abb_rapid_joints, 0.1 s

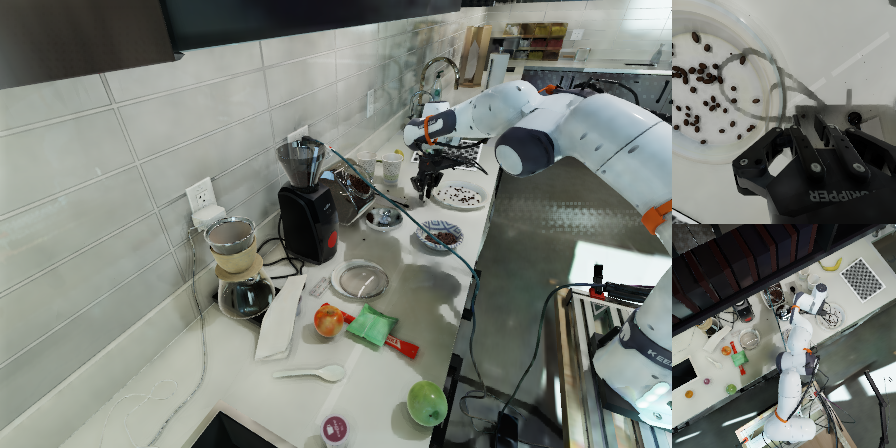R joints -31 66 -25 -57 27 117 -17, 546 -547 29, -1 2 -100, 62 78 1, 28. Camera 348 574 640, 39 -74 -55, -90 -44 -3
MoveAbsJ [-31.2,65.9,-25.2,-56.8,26.6,116.6,-17.2], vmax, fine, tool0;
g_MoveTo 28.1;

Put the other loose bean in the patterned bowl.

MoveAbsJ [-30.6,65.7,-25.0,-59.4,26.9,119.8,-17.8], vmax, fine, tool0;
